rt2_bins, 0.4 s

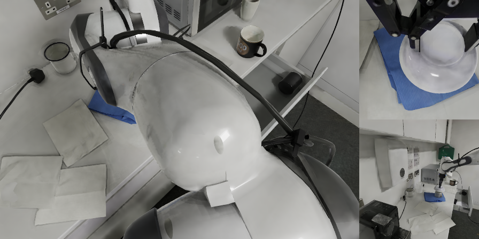R 636 -83 148, 8 4 -100, 32 -95 -1, 65. Camera 173 38 741, 40 -23 -89, -49 -87 0

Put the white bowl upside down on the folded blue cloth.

0 156 166 128 131 124 130 180
